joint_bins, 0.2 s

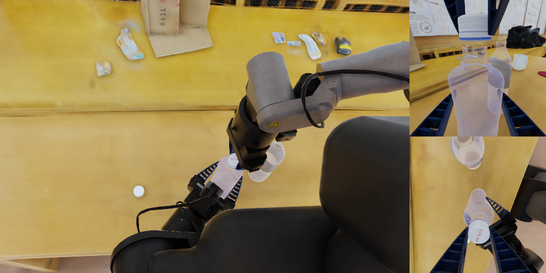R joints -115 -35 91 -105 75 -71 -102, 275 34 256, 0 0 -100, -96 -26 0, 33. L joints 25 24 -31 -106 -22 -27 66, 279 31 156, 77 -64 1, -64 -77 0, 67. Camera 0 206 958, 43 -13 -89, -6 -99 12

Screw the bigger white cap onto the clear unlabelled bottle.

130 130 130 130 130 130 128 0 128 128 128 129 128 127 128 66
